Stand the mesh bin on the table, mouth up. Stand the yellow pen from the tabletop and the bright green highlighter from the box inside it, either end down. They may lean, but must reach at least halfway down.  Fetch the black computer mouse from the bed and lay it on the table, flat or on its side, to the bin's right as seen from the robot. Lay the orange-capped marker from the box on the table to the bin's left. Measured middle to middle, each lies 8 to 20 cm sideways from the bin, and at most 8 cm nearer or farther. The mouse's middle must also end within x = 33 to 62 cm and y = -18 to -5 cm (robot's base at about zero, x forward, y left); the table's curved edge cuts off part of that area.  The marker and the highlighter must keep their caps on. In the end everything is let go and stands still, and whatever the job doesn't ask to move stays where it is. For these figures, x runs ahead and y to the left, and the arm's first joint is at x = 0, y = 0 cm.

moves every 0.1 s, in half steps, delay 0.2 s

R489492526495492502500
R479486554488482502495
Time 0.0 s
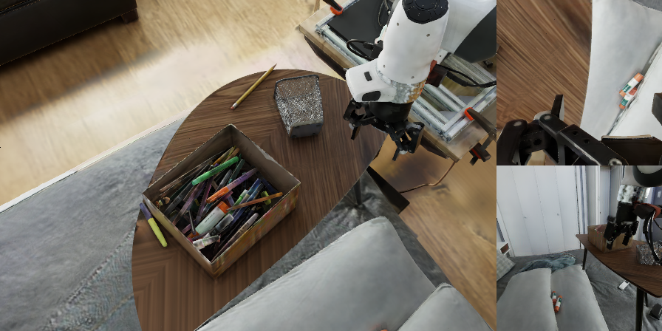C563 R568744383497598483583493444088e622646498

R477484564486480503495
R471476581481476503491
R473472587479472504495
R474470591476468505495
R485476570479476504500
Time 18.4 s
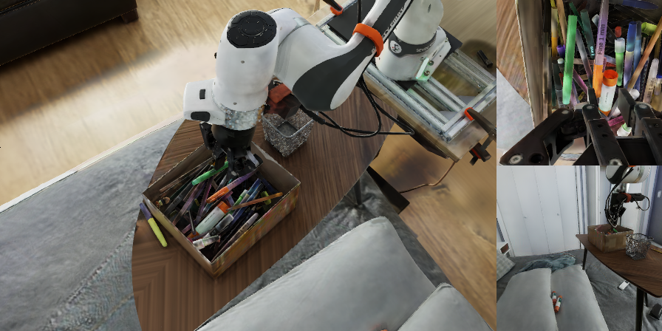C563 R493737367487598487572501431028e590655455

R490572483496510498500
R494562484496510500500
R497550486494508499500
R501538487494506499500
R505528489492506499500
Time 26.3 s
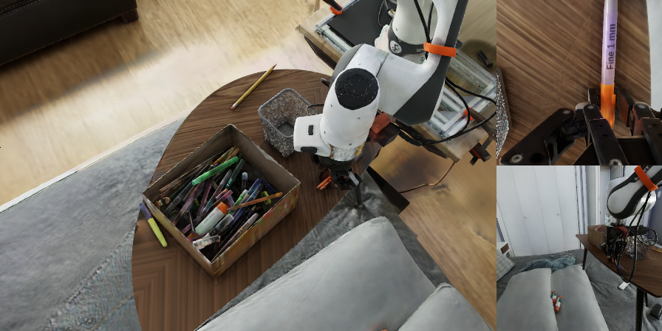C563 R548769378501600502566501425026e599648470

R470494485
R470494485
R470494485
R475494487
R483496488
R492498492
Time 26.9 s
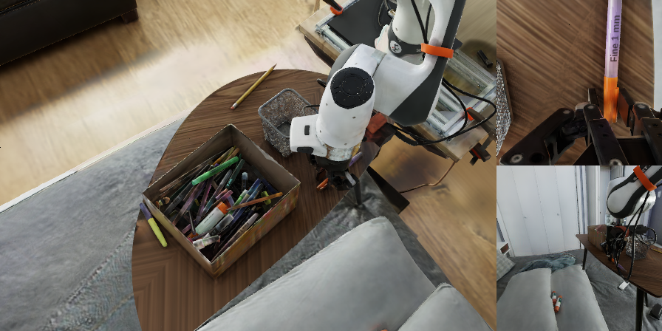C563 R544769377501600500566500425026e599648468

hold
R504498502
R506498502
R507498503
R507498503
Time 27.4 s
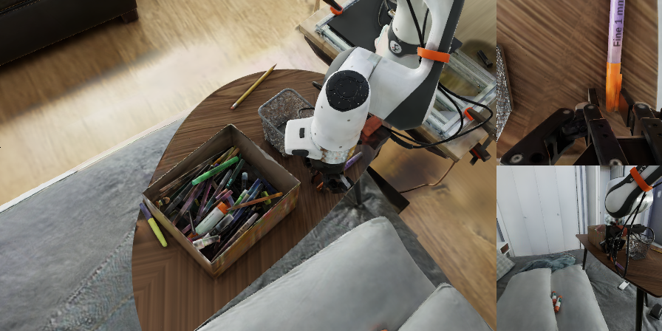C563 R544769376500600501567500425026e598649467

R507498503
R507498505
R505498504
R505498504
R504498506
R504498506
R503496503
R503496503
R503496503
R501496503
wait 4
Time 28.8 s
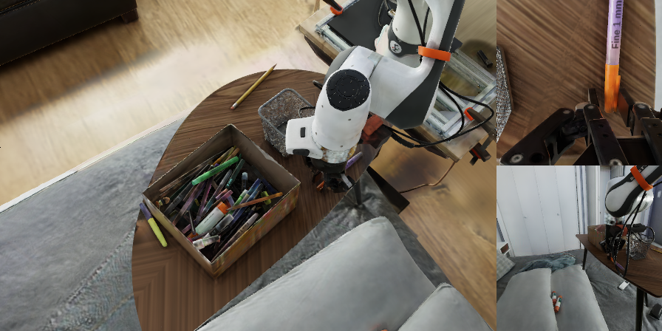C563 R544768376501600501567500425026e599648468

hold
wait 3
R500464500
R500426500
R498382499501502503500
R494350498503504503500
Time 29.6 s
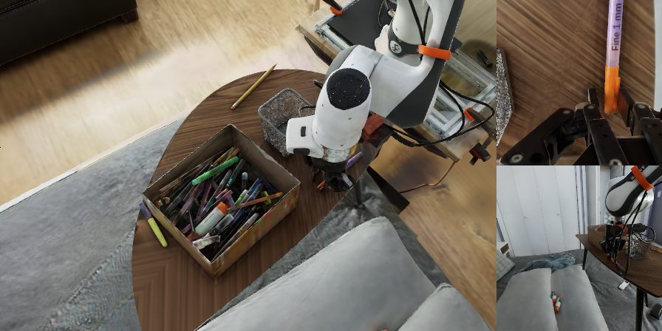C563 R545766376501600500567499425026e599648470

R463346495507506505500
R436356492508508506500
R409394489509508508500
R393430486511506509500
R385456483514504508500
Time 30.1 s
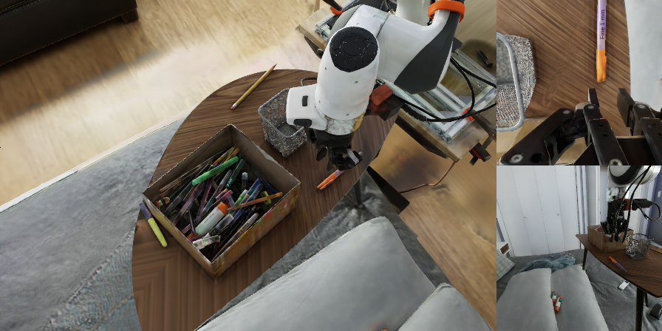C563 R541740377502600500564499423026e599646476

R408482482515502506500
R406488476513500506500
R401490472513498506500
R393486471511498505500
R412490473510498502500
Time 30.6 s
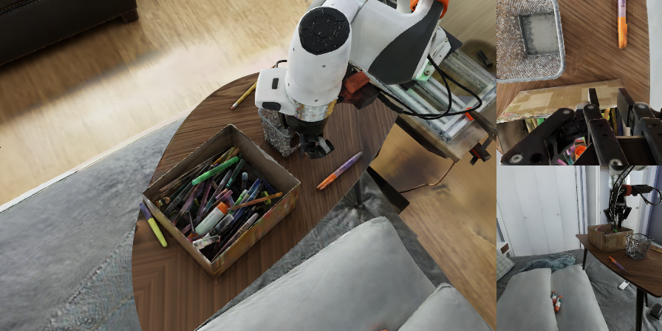C563 R526732377499600504561504421026e597648471

R408492471508498501500
R404496469508498501500
R394496469508500501500
R411500470508498501500
R407508468508498501500
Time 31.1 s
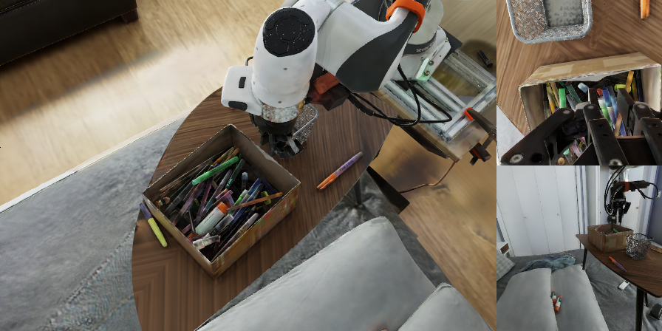C563 R510728376497600508558508419026e592652460

R405512467509498500500
R401514468509498500500
R408516471508498501500
R417524470506496501500
R429526472506496501500
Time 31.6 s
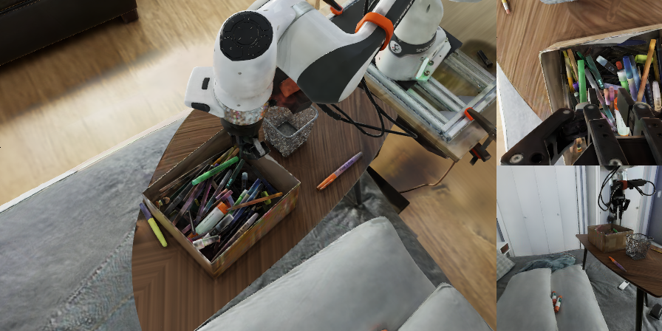C563 R497726375497599510557510418026e587658452

R439528474507496499500
R448526475505496498500
R454526476504496500500
R459526478504496500500
R463526480503494499500
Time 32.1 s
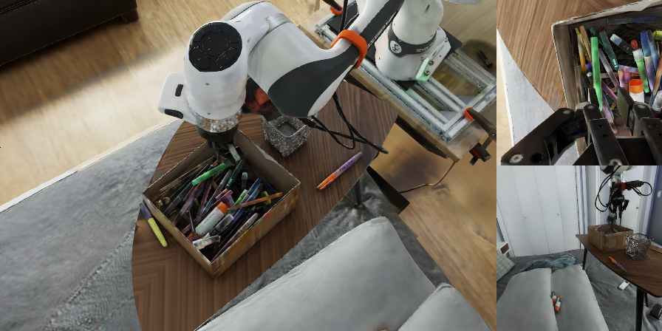C563 R488728373496599512555513418026e580665445

R465526480503494497500
R464526482503494497500
R468526484503496497500
R475526483
R481524483501494498500
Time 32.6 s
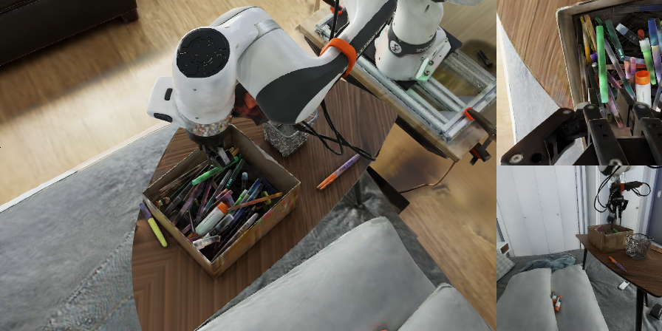C563 R485728373496599513555513418026e578668443

R486524483501494498500
R487522485501494498500
R489520486
R490514489
R493506491
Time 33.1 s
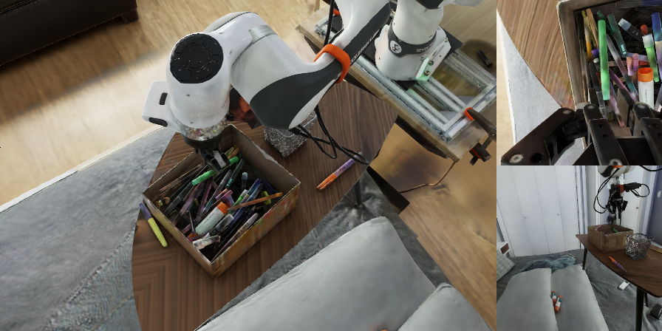C563 R483730372496599514556514419026e576670441

R498498495
R501492498
R504492502
R504496502
R505500504
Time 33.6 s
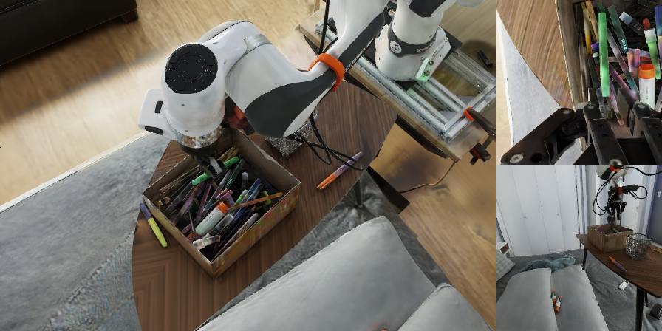C563 R482731370496599514557514419026e574672440

R505500504
R505500504
R505500504
R505500504
R505500504
R505500504
R505500504
R505500504
R504500502
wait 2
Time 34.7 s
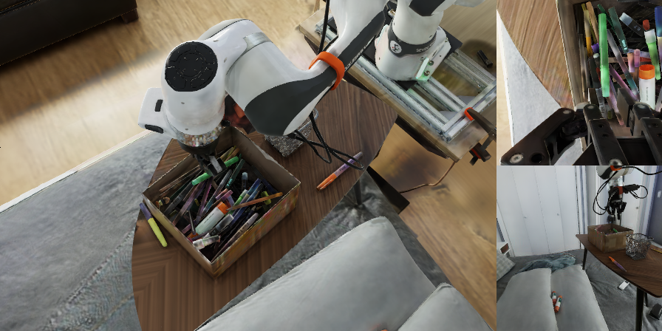C563 R482731371496599514557514419026e574672440

hold
hold
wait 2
R500530496499496502500
R500558496498492504500
R502570496498490504500
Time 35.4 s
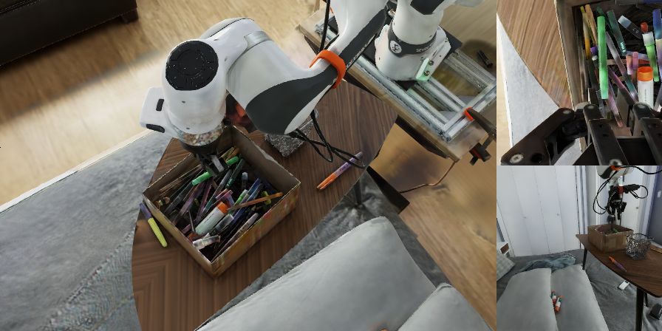C563 R483732371496599514557513419026e575671440

R503572503501490503500
R502560512502492501500
R498548514
R495536515
R494526513
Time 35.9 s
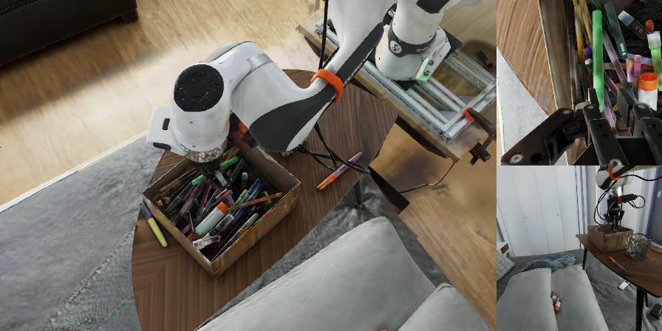C563 R484746370496599513560512421026e576671440

R493518510
R494514508
R492512508
R492510508
R492508509
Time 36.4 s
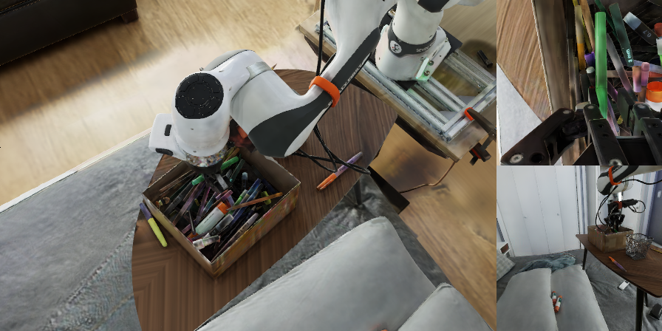C563 R484750370496599512560512421026e577671440

R490506509
R491504507
R491502507
R491500507
R491500507
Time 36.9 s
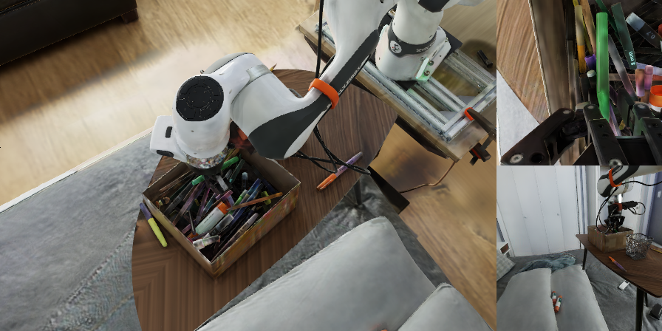C563 R484752371496599512560512421026e577670440

R491502507
R491502507
R493502506503498503473
R494500504501498503473
R497500501499500502476
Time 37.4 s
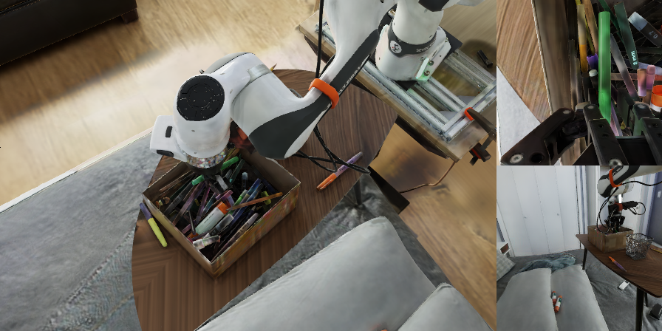C563 R483752372495599513561514422018e577670441

R502502494498500499486
R502502496498500499487
R503502497498500499487
R503502497
R503502497
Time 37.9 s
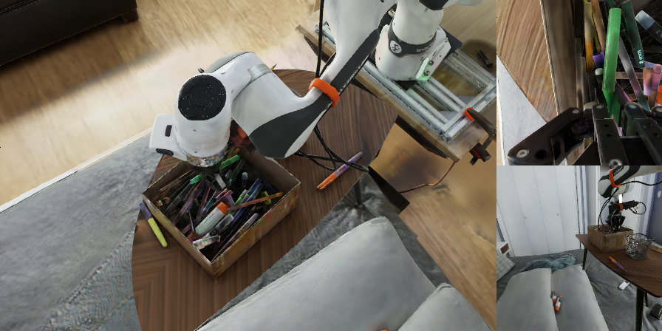C563 R482752372494599513561514422012e577670441

R503502497
R503502497
R503502497
R503502497
R503502497
R503502497
R500468496
R496436494
R489392495498500504490
R485356495495500507490
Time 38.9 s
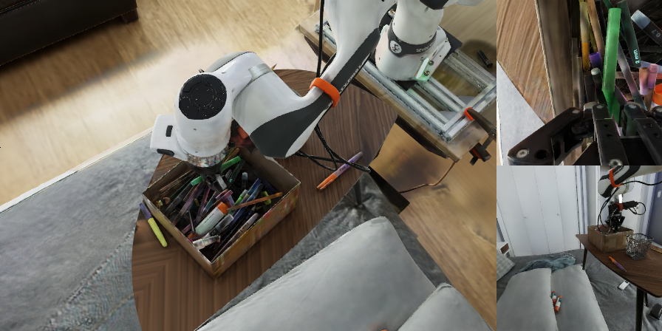C563 R483749370494599512562513422012e578668442

R492360508484498517490
R503380523476498525490
R524412541472496529490
R547436557470496533490
R566452568470496535490
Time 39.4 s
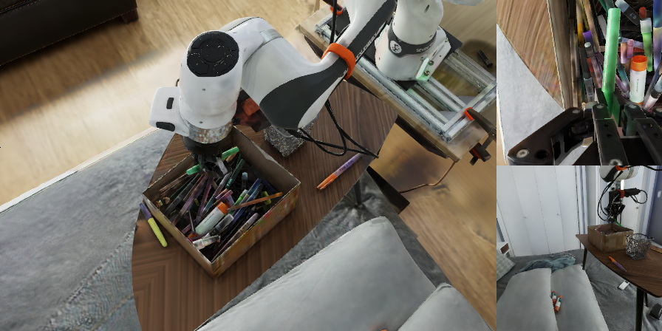C563 R483729368483598497563509423012e584660453

R579460574466496533490
R588464578464496532490
R588466578462496532490
R587466575462496532490
R583464571462496532490
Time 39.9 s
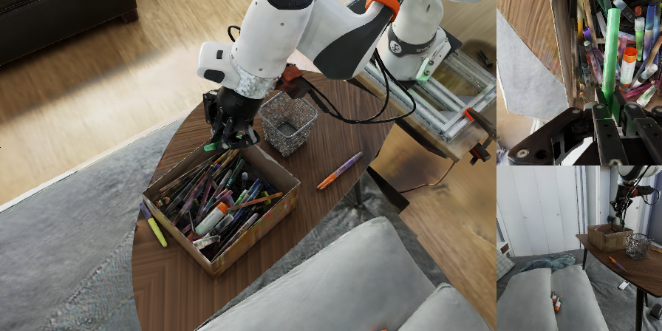C563 R493723375464591478564507424012e596648475

R558468558471498522490
R546470555473500521490
R530470550476502520490
R519472546479502524490
R509476539483504519490
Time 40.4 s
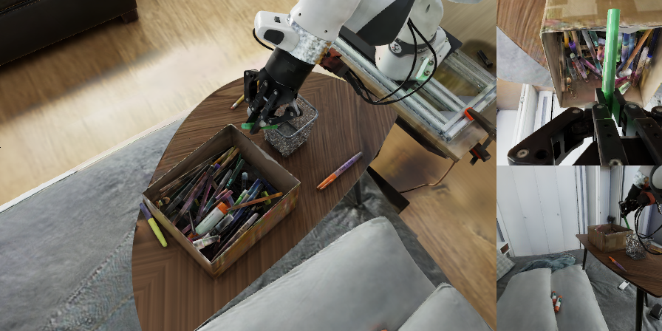C563 R507721383454579459568501426012e605645498

R504478537487504516490
R496476533487506514490
R492476529490506513490
R488476528490506513490
R486476527491506511490
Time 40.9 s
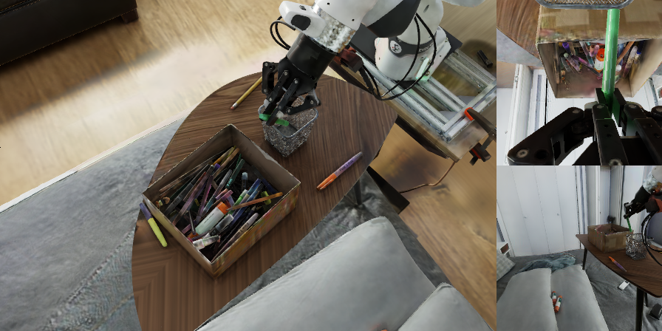C563 R514721386449570450569499428012e612646505

R484476526491506511490
R483476525493508512490
R477476523494508508490
R474474519497508507490
R469474515498508506490
